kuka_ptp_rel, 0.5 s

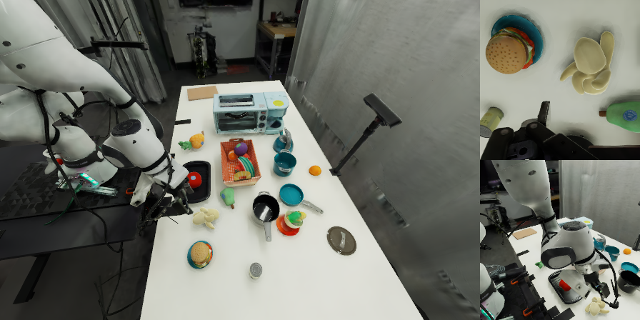R joints -34 11 4 -155 1 183 -33, 414 -238 169, 25 -14 -96, -3 99 -15, 89. Camera 549 -558 763, 10 64 -76, 99 -15 0

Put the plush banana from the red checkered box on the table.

PTP_REL {A1 0.06, A2 0.02, A3 -0.03, A4 -0.10, A5 -0.02, A6 0.11, A7 0.02}
GRIP(88.3)
